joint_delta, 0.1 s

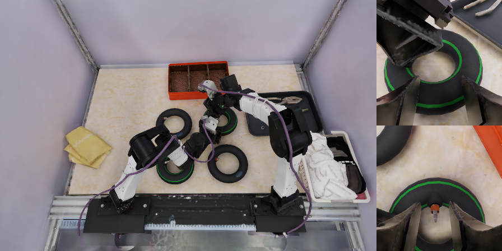R joints 25 112 80 -20 -23 -29, 415 -60 78, 33 59 -74, 87 -49 0, 38. L joints -56 126 48 74 -21 -2, 343 -80 62, 83 -56 -8, -56 -83 1, 56. Camera -160 10 979, 48 4 -88, 1 -100 -4

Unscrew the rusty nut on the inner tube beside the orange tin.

R454558538471459866501 L502509494457500498499
